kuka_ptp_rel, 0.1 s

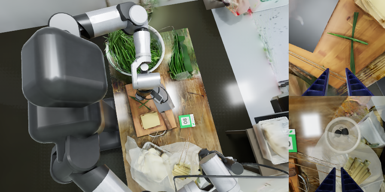R joints -56 -65 35 -80 -72 87 -64, 463 -367 217, 21 -1 -98, -6 -100 0, 11. L joints -78 36 -85 -110 -110 -78 -141, 251 45 106, -1 0 -100, -71 -70 0, 30. Camera 212 -190 1057, 5 23 -97, 98 -19 0

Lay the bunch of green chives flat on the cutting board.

R: GRIP(10.1)
L: PTP_REL {A1 -2.37, A2 1.47, A3 -0.76, A4 0.69, A5 2.45, A6 1.24, A7 1.84}
L: GRIP(30.4)
